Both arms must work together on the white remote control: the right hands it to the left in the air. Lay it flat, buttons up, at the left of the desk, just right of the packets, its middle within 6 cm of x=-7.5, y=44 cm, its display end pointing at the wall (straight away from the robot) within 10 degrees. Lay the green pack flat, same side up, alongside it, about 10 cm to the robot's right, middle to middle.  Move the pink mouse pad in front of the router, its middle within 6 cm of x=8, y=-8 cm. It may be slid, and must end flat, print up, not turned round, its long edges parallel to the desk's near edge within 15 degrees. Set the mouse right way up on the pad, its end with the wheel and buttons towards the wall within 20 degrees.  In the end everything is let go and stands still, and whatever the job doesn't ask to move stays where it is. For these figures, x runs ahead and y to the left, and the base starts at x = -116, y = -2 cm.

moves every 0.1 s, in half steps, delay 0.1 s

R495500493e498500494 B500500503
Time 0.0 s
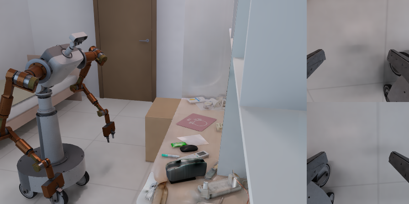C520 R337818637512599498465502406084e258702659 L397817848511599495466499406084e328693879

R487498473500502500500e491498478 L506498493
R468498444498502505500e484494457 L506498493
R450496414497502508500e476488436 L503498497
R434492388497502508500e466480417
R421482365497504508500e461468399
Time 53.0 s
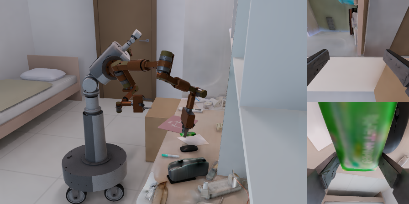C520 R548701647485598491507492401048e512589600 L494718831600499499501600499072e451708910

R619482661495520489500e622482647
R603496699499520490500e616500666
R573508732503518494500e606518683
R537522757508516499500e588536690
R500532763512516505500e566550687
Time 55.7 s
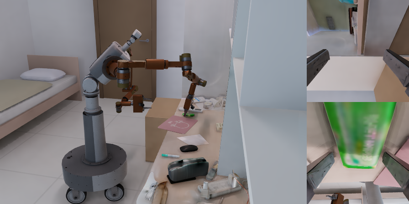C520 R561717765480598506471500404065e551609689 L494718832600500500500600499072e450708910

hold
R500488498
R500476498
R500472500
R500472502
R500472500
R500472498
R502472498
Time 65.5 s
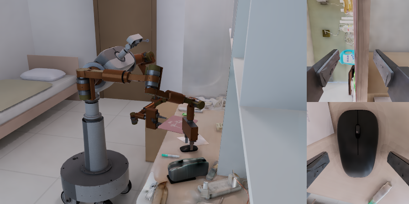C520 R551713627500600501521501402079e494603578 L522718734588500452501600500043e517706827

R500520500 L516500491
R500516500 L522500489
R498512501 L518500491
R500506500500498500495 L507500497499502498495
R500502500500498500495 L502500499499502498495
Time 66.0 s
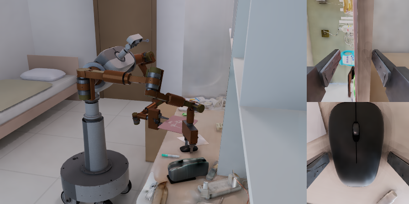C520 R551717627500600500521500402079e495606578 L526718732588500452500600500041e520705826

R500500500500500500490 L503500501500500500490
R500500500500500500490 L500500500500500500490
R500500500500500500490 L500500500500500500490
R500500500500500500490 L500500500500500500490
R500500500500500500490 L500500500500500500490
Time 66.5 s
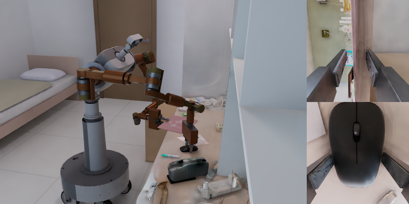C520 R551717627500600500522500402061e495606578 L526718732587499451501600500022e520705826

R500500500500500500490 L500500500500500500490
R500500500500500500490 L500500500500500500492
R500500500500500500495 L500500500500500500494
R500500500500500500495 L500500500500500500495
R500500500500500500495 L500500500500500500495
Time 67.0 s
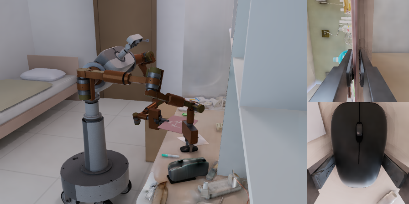C520 R551717627500600500522500402058e495606578 L526718732587499451501600500004e520705826

R500500500500500500505
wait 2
R500492500 L500500500500500500505
R500484500
R500482500
R500482500
R501484502
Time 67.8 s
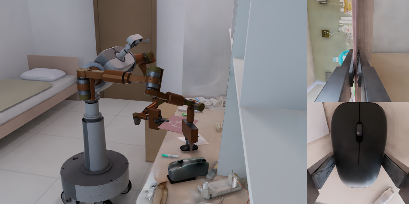C520 R551715627500600500522500403058e494604578 L526718732587499451501600500002e520705826

R501486502
R500488500
R500490500
R500490500
R500490500
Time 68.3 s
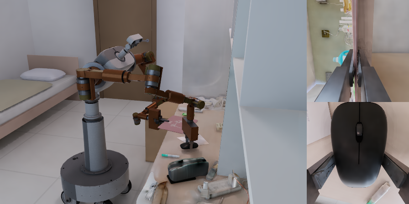C520 R551712627500600500523500403058e494602578 L526718732587499451501600500002e520705826

R500492500
R501492502
R501492502
R500494500
R500496500
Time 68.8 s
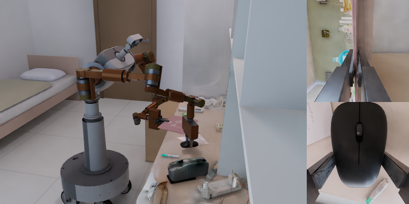C520 R551710627500600500523500403058e494601577 L526718732587499451501600500002e520705826

R501496502
R499494503
R498494501
R500496500
R500496500
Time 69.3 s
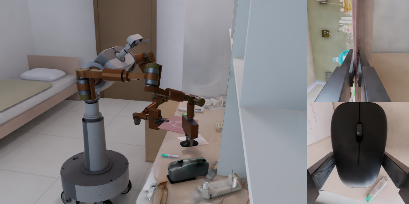C520 R551708628500600500523500403058e493600577 L526718732587499451501600500002e520705826

R501494502
R500494500
R500496500
R500496500
R500496500
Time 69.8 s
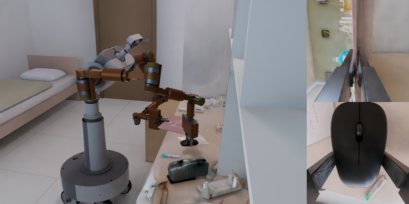C520 R551707627500600500523500403058e493599577 L526718732587499451501600500002e520705826

hold
hold
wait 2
R497500482500510500500e494494491
R487498436498532501500e479478463
R471498391497552499500e459464437
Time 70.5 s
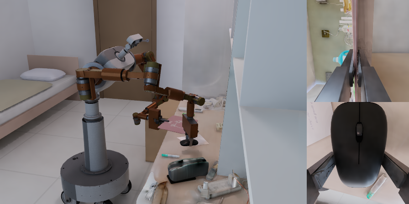C520 R550707625500600501515501401058e492598575 L526718732587499451501600500002e520705827

R460498372499562498500e446460423
R456498384502560499500e444464430
R468498425502540499500e463478455
R486500471500514500500e485492484
R498500494
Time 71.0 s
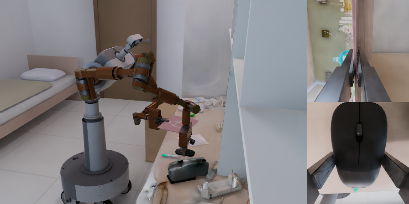C520 R541706598500600500470500404058e481590559 L526718732587499451501600500002e520705827

hold
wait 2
L500488500500500500490
L500476500
L500472500
L500474500
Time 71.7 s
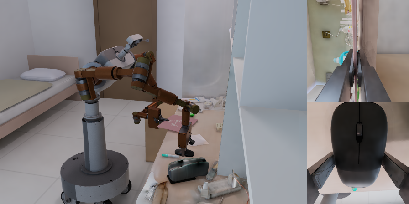C520 R541706597500600500469500405058e480590559 L526715731587500451500600500002e521705826

L501478502
L501476502
L500472500
L500472500
L500472500
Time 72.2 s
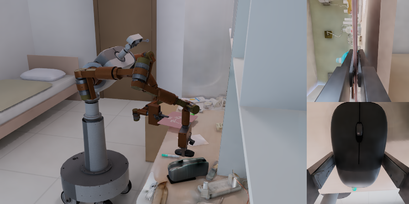C520 R541706597500600500469500405058e480590559 L526708731587499450500600500002e522704826

L500476500
L500488500
hold
hold
hold
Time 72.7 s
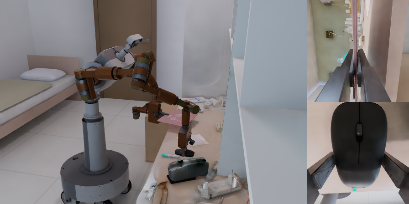C520 R541706597500600500469500405058e480590559 L526705731587499451500600500002e522704824

L504500488500498500499e497504488
L511502457501494502499e491508456
L518500417501490504499e483512416
L525494380504486505499e476510380
L527484358504484509499e468502356
L523476347503484514499e462490341
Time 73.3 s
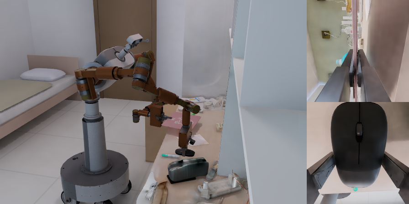C520 R541706598500600500470500405058e481590559 L531705712592504460497600503002e518705806

L513470344506486519499e455476337
L501466351506488526499e449464344
L488466367506490526499e446456360
L478470390505494524499e450456386
L474476420504498522499e460462417
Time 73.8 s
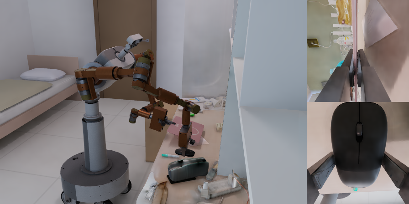C520 R541706598500600500470500405058e481590559 L533698674593525472476597507002e506699768

L481484452503500514499e477476453
L490494480e491490482
L499500496
hold
hold
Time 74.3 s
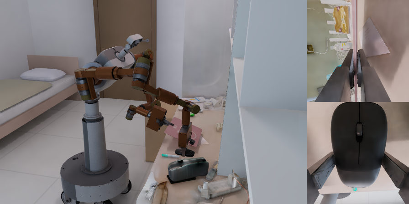C520 R541706597500600500469500405058e480590559 L529695665590533472468594509002e502694756

hold
L511500496
L523502493
L527502493
L527502493e531488496
L527502491e535486495
L527502491
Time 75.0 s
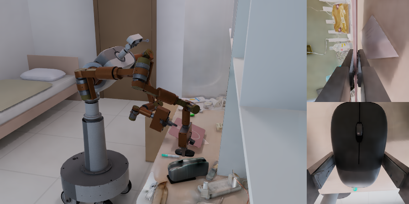C520 R541706597500600500469500405058e480590559 L536696663590533473468594509002e506692756

L527502493
L523502493
L523504493
L523508493e529486497
L526510494e532484498
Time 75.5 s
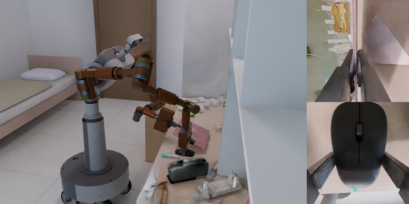C520 R541706597500600500469500405058e480590559 L542697661590533473468594509002e510690756

L527508493
L525510492
L525510492
L519508494
L516512496e519492499
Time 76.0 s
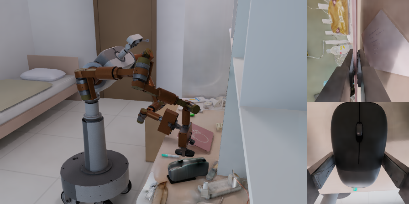C520 R541706597500600500469500405058e480590559 L548699659590533473468594510002e515688756

L516520496e520490501
L512512497
L504508499
L502508499
L502506499500500500514
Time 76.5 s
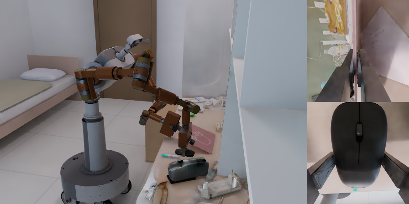C520 R541706597500600500469500405058e480590559 L551702658590533473468594509002e518687755

L500502500500500500513
hold
hold
hold
hold
L498508501502500510507
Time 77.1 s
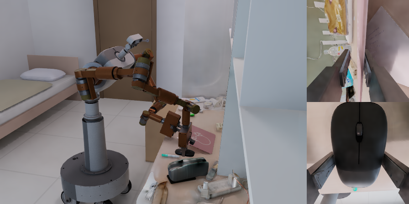C520 R541706597500600500469500405058e480590559 L552703658590533473468594509015e518687755

L498514501506500519507
L498516501507500523509e515488494
L498514501507500523507e517486493
L500512500506500521509
L497516499507500523508
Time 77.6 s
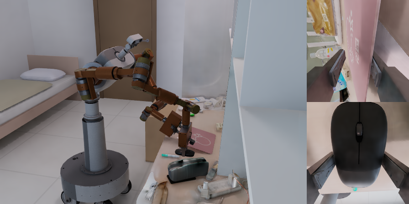C520 R541706597500600500469500405058e480590559 L551707659583550475452587514031e520685754

L500518500507500523510
L502516499505500524508
L490508502503500512500e516488496
L477500507e512490497
L475498508
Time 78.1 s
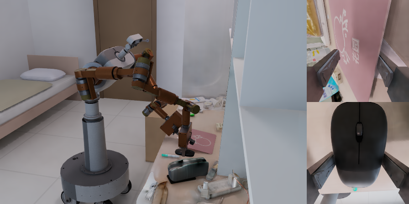C520 R541706597500600500469500405058e480590559 L551710659574564478438577518044e521683753

L473502509
L473500507
L474496506
L477496507e505494496
L486498503e513490495
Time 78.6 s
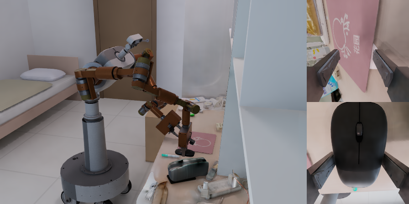C520 R541706597500600500469500405058e480590559 L543710661573564478439577518044e520684753

L488492503
L483486507
L479484506
L478484504
L478484504e505488491
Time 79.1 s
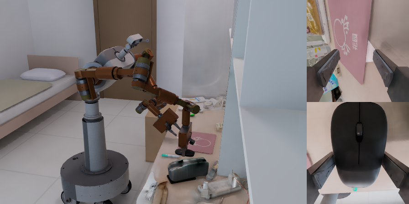C520 R541706597500600500469500405058e480590559 L539707662574564478439577518044e520682752

L477484507e509486490
L479484506
L486490503
L496496500
hold
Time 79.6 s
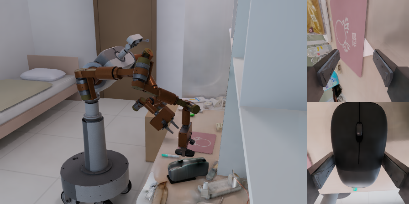C520 R541706597500600500469500405058e481590560 L534703664574564478439577518044e520681750

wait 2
R511500511e512504513
R538502536498500501500e534510542
R567502575496500501500e559518582
R583504613e574526613
R584506643499498498500e573534632
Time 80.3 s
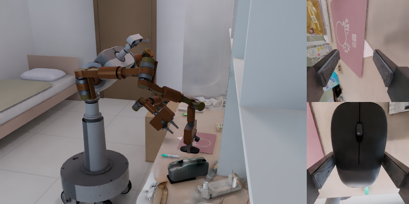C520 R551706608500600498469498405058e488592571 L533703663574564477439577518044e520681749

R571508659e563538640
R551506658503498501500e548538634
R533506635e532532610
R515504585503498501500e517520569
R503502533e505508524
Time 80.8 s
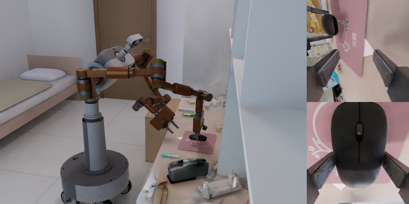C520 R567707647501600500470500404058e502600602 L534703664574564478439577518044e520681750

R500500506
hold
hold
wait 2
R500512500
R498524501
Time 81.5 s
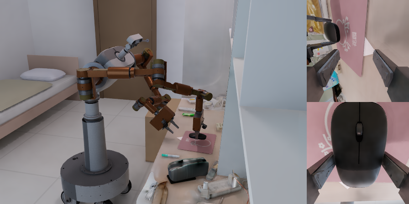C520 R567708649500600500471501404058e503602606 L534703664574564478439577518044e520681750

R498528501
R500528500
R499524498
R499520498
R499520498
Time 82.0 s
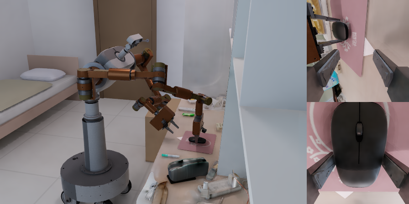C520 R567714649500600501470500405058e503606606 L534703664574564478439577518044e520681750

R500512500500500500527
R500502500500500500527
R500500500500500500510
hold
hold
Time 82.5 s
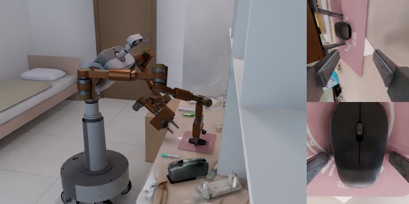C520 R567716649500600500470500405084e504607607 L534703664574564478439577518044e520681750

hold
R499488498
R500476500
R499472498
R499472498
R502472499
R500472500
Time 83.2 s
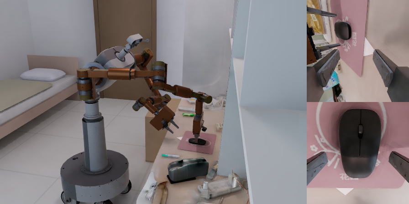C520 R567711649500600500471500404084e503604606 L534703664574564478439577518044e520681750

R500472500
R501478497
R499490498
hold
hold
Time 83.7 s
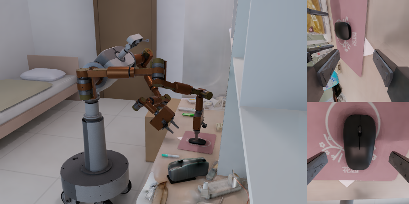C520 R567706649500600500471500404084e503600606 L534703664574564478439577518044e520681750

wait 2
R496492484e497490486
R479472448e486468448
R460448410498500501500e469442407
R441434390e452430384
R430432394e439430378
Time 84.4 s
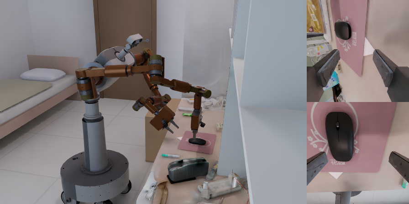C520 R560698637499600500471500404084e498592593 L534703664574564478439577518044e520681750

R433442417e438444398
R454462449502500499500e456466433
R483486479e480486471
R496498495
hold
